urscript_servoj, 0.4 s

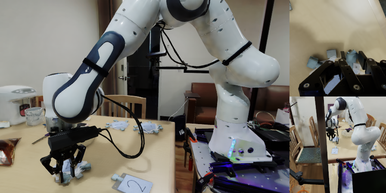R joints 23 39 -3 -107 13 146 45, 587 228 33, -3 9 -100, 56 83 5, 33. Camera 257 609 417, 16 -96 -23, -99 -16 1
servoj([0.4006, 0.6872, -0.0505, -1.8746, 0.2288, 2.5556, 0.7822])
rq_move(161)

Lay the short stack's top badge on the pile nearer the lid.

servoj([0.4032, 0.6831, -0.0549, -1.8750, 0.2270, 2.5506, 0.7834])
rq_move(159)
